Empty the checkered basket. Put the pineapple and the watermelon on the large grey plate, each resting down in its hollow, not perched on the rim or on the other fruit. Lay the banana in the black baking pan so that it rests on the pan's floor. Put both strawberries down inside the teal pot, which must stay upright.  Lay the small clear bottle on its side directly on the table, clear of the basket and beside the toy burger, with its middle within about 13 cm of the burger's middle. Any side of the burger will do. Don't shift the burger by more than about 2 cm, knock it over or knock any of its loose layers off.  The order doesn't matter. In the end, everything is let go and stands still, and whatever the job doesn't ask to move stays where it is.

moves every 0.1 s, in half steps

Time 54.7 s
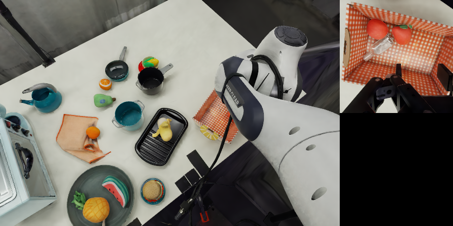C567 R566670330499600502463501407055e542558220

R555518522494482499500
R525506512496490499500
R507498505496496499500
R500494500
R499492496
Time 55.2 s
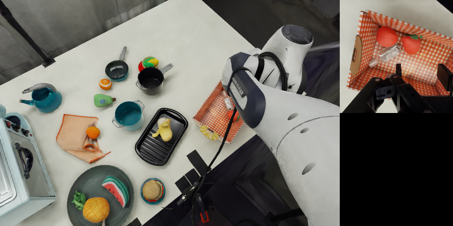C567 R571673332500600501469501405055e542561225

R499492494
R501494496
R501496496
R503498496
hold
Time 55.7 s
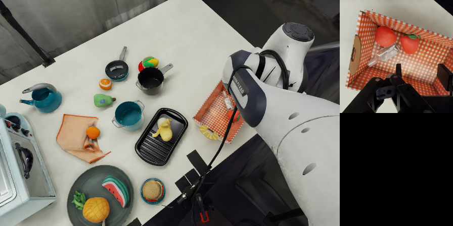C567 R571672332500600500469500405055e542561225

hold
hold
hold
R500528500
R500558500
R500586500
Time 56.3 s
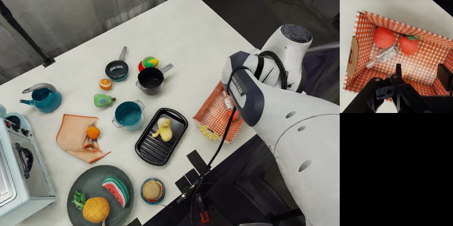C567 R571675331500600498469498405055e542562226

R500604502
R499602504
R499598504
R499588506
R501570504
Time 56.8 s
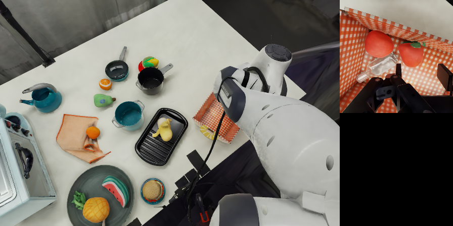C567 R571692331501600497469497405055e540567234

R501560504506500501500
R501550504506500503500
R499544504506500503500
R499538504506500503500
R499532504506500501500
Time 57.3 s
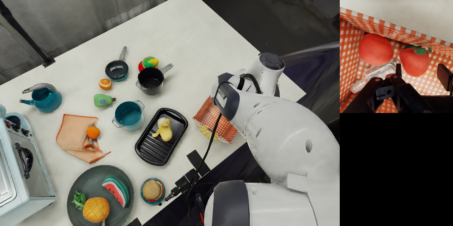C567 R571700331501600497469497405055e539570238

R499528504506500501500
R499526504506500501500
R499526504506500503500
R499526504506500503500
R499522504506500503500
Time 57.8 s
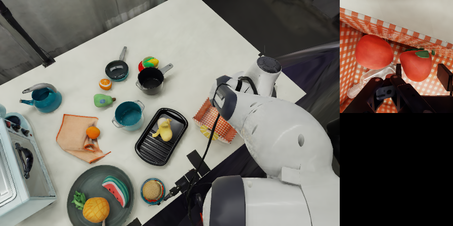C567 R571704331501600497469497405055e539572240

R499516504506500501500
R499510506506500501500
R499506506506500501500
R499506504506500503500
R499506504506500503500
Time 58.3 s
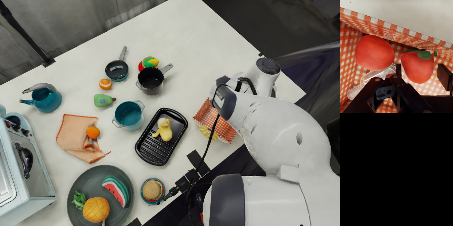C567 R571705332501600498469498405055e540572241

R500506502
R500504498
hold
R496500497
R496498497
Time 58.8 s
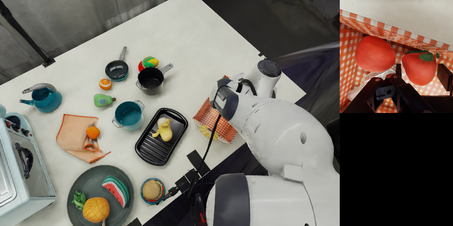C567 R571706332500600499469499405055e541572241

R496496499
R498496498
R498496498
R500496498
R500496498
R500496498500500500460
R500496498500500500460
R500496498500500500460
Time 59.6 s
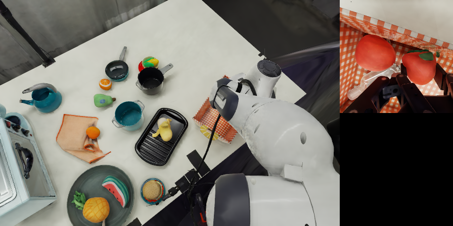C567 R571706332500600499469499405040e541572241

R500498498500500500460
R500498498500500500465
R500500498500500500464
R500500500500500500465
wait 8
R500470500
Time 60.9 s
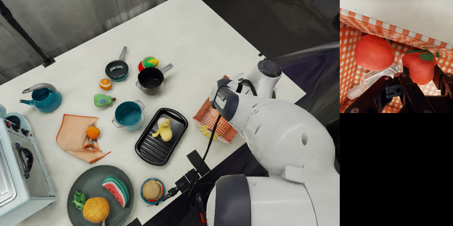C567 R571706332499600500469499405036e541571239

R500440500
R500396500
R501360494
R487342490
R474336488494502497490
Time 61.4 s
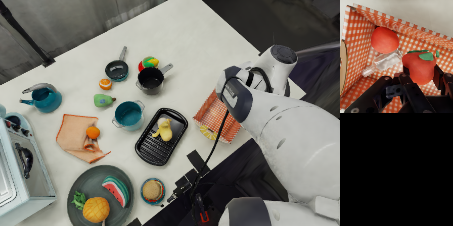C567 R570686333498600502471501404036e542565231

R427370487495516495490
R387406487495528495490
R352452488493536495490
R334484485493540495490
R333504483491542493490
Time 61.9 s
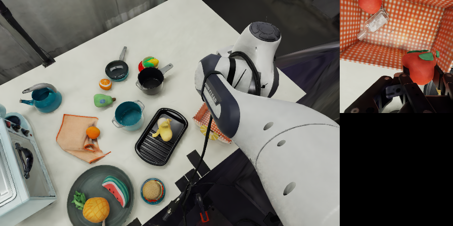C567 R545670333496600502457501410036e538559221

R337508484493542493490
R340506486493542493490
R342504488495542493490
R343504493495542491490
R342502499497542491490
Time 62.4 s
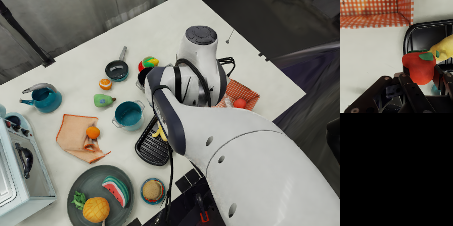C567 R511671329496600501437498422036e531559220

R341508506497542491490
R340514512496544489490
R342530517496544489490
R341542519496542489490
R347556520496536489490
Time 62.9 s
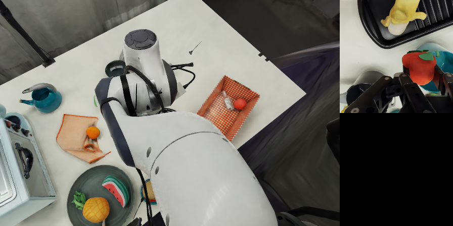C567 R479673328495600501421497439036e521563223

R354566518496530489490
R384566521496524489490
R408564523497520491490
R446546522497514491490
R474530522497512493490
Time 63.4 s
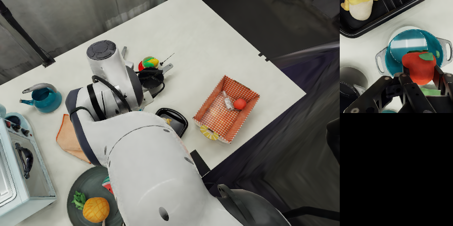C567 R459682328497600501416498446036e511570228

R489516519499510494490
R496508516499508494490
R498506512497508493490
R499508510497508493490
R501510508497506493490
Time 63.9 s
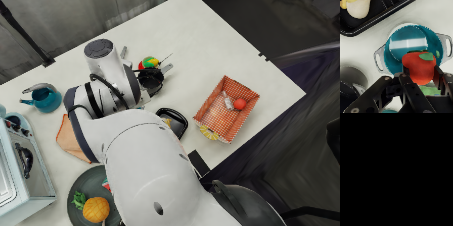C567 R458682329498600500414498449036e510572230

R503510509
R503508507
R503502505
hold
R502496498
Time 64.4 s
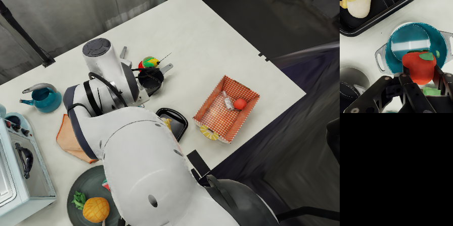C567 R458684331500600499413500450036e509574232

R503496496
R503498496
R501498496
R501498494
R501498494
R501498494
R501498496
R503498496
R503498496
R500528500
R496556501
R493566505
R488576512
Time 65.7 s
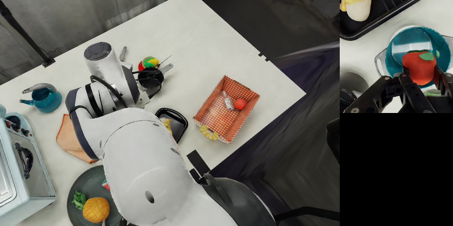C567 R459688330502600498414501450036e508575232

R483576516
R481570517503498505490
R479562517503498507490
R479546517503498507490
R481538517503500507490
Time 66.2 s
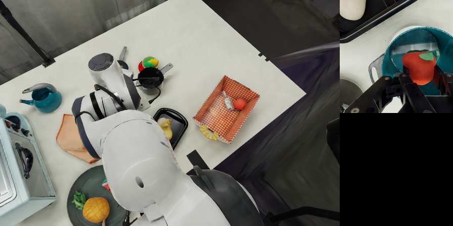C567 R459698330503600499414502449036e505579235

R481532517503500507490
R481532517503500507490
R479532517501500508490
R479534517501500508490
R479534519501500508490
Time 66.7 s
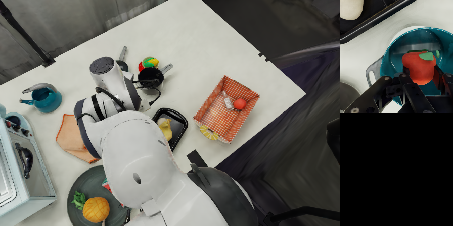C567 R459702330503600499414502449036e504581236

R479530521503500509490
R479524521503500509514
R479518519501500508513
R479514517501500508513
R479514517501500508506
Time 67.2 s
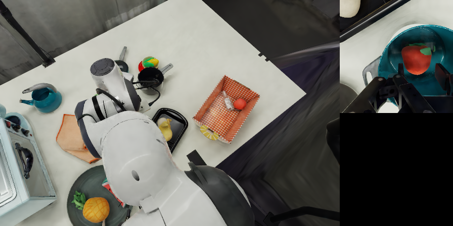C567 R458704331503600500414502449049e504582237

R483514516501500508500
R490512513
R497506508
hold
hold
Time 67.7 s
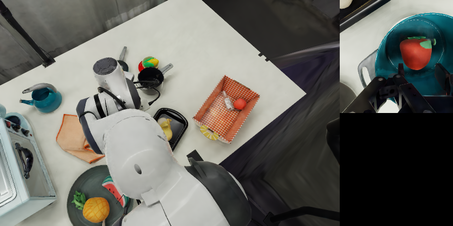C567 R456705333500600500414499450049e504584239

hold
R501498496
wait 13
R503468496
R503438496
R503396496
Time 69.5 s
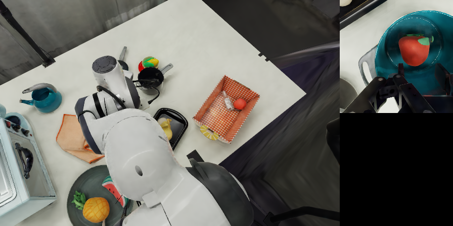C567 R455702333499600500414499449049e505582238

R505366493
R521340493
R537328495
R589356499503494490500
R635390502506488485500
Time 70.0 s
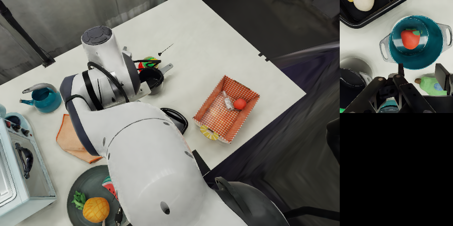C567 R460674334498600501415499448049e512571230

R674438500509484483500
R693472495509484481500
R698492489509482483513
R692498490510482485513
R687498492512480486510
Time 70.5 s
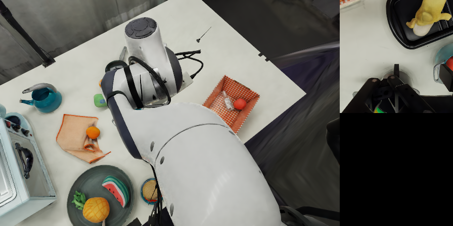C567 R495668336507600506420509440062e523562223

R685494491512480486500
R683494493512480486500
R683494493514480488500
R682498497514478486500
R682502497514478486500
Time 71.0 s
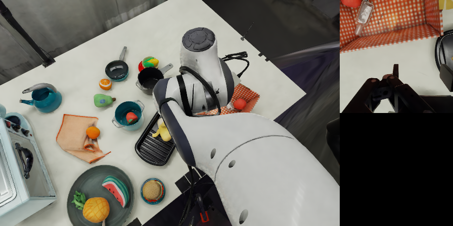C567 R531668336514598514429519433062e533558218

R678506498512480488500
R676510498512482490500
R672514502510484489500
R667516505510486489500
R635516506508488489500
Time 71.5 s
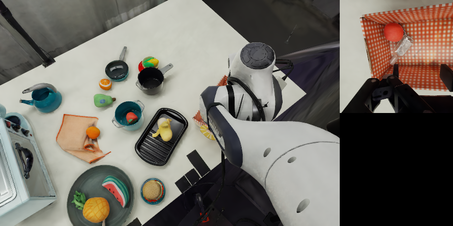C567 R565671335517596520436527428062e540557216

R606516510507488491500
R561514513505492495500
R528510516505494497500
R508508517
R502506516
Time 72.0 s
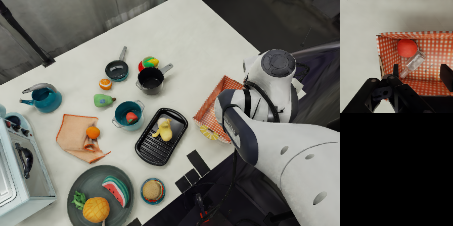C567 R575672334519596523439529426062e542557217

R502506514
R502504514
R502504512
R502504510
R501502508
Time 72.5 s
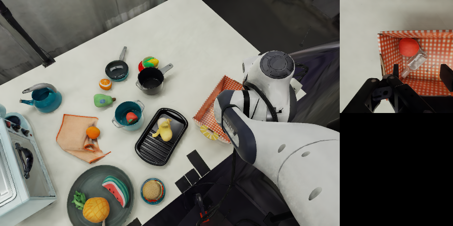C567 R575673336519595524440531426062e542557218

R501498506
R501496506
R501496504
R502498502
R500500500
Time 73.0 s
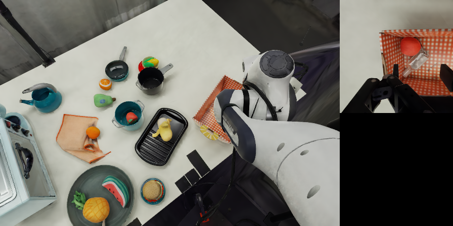C567 R576673336519595525440531426062e542558219

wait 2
R505526505
R510554512
R517578521
R522594528
R522592530
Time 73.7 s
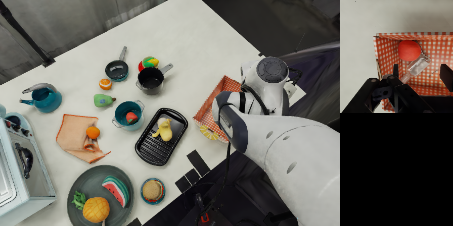C567 R577683338518595523440530426062e541561226

R522588532
R518578531
R514560526
R513548524
R511538522
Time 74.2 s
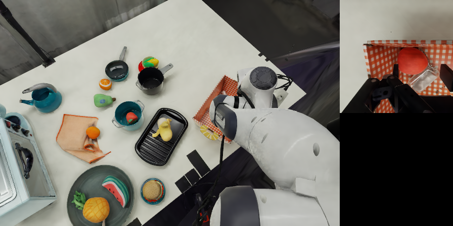C567 R580697341519596523440530426062e541569236

R509530520
R510524516
R508520513
R506518513
R504516513
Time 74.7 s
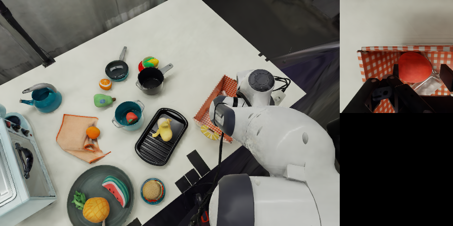C567 R581703343519596523440530426062e542572240

R504514513
R504514513
R504510511
R502504510
R503498509
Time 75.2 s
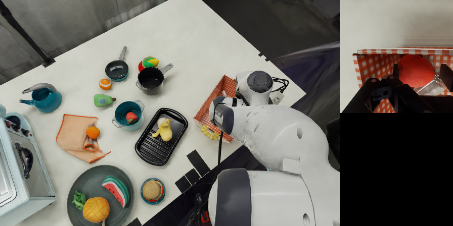C567 R582706344519596523440530426062e542574242

R501496508
R501494506
R501494506
R499496504
R500496502
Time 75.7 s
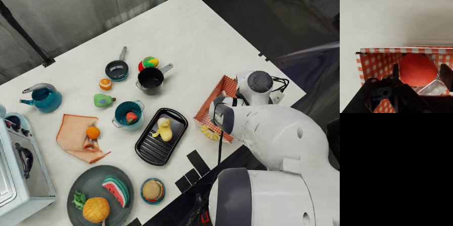C567 R582705344519595524440531426062e542574243

hold
hold
R497498495500500500489
R495498493500500500489
R495500493498500500460
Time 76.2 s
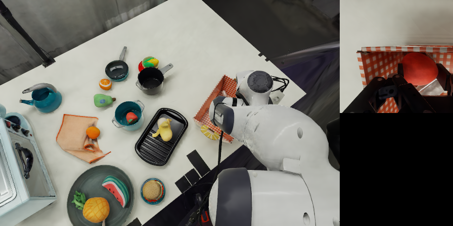C567 R582705345519595524440531426050e542574243

R497500493498500500460
R497500491498500500460
R497500491498500500460
R497500491498500500460
R497500491498500500460
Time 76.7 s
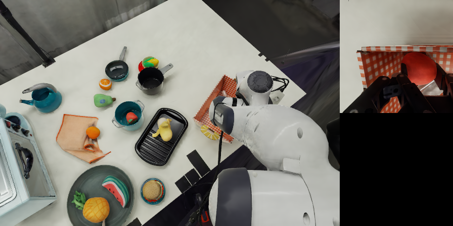C567 R582705345519595524440531426041e542574243

R497500491
R497500491
R497500491
R497500491
R497498493
R499498494
R501498494
R501496494
R501496496
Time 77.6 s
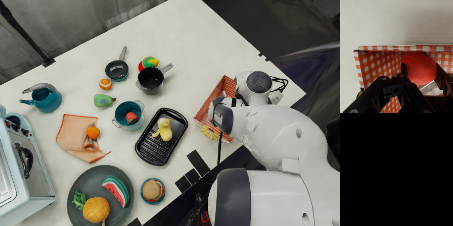C567 R581705344519595524440531426041e542574242

R501496496
R502498498
hold
hold
R491472491
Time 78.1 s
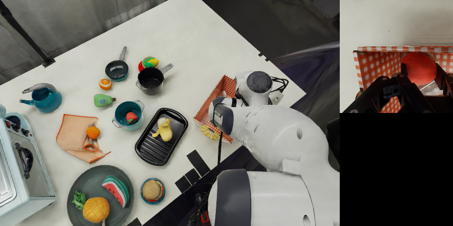C567 R581705344519595523441530425041e542573241

R481446481
R477404478
R475372478
R470348481
R466338485
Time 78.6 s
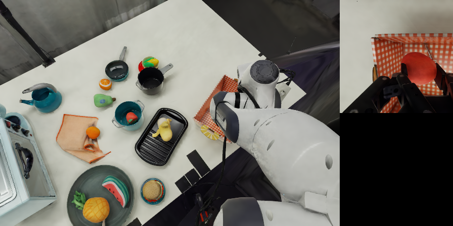C567 R578687341520595523441530425041e540565231

R422368480501508506490
R380400476497514510490
R342446472494516511490
R322476473492518513490
R318496475492520511490
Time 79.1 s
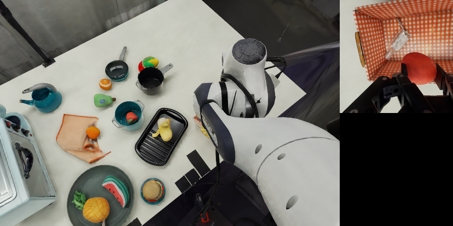C567 R554671335516597517434523428041e538557217

R319502477492520511490
R323502479492520511490
R324500484494520511490
R322496487494520513490
R317496491494522515490
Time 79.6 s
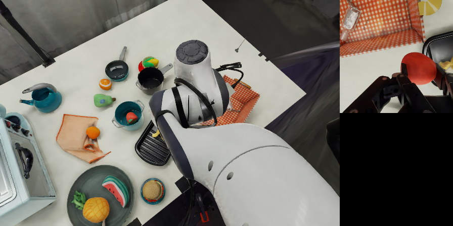C567 R520672328511599510426515435041e533557215

R313498492492522515490
R312506496492522515490
R312520500490522515490
R310536502490522515490
R317554505490520511490
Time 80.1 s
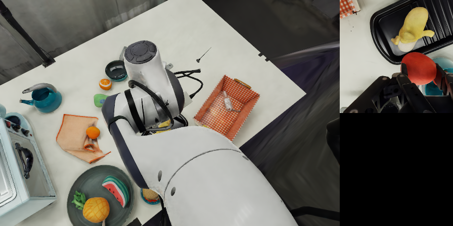C567 R487673321504600503418505443041e525559217

R323566508493518509490
R353568512493514507490
R378564516495512507490
R420546522497508508490
R449528527499508506490
